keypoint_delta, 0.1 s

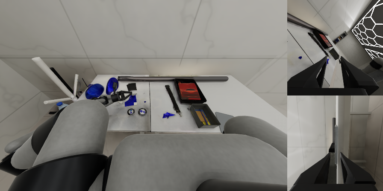R 651 640 169, 34 -1 94, 0 100 1, 27. L -99 420 426, 94 -7 34, 16 -77 -62, 39. Base. Camera 648, 0 72 69, 100 0 0

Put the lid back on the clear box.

R504500510500496500500505500 L500500500501496497500503503
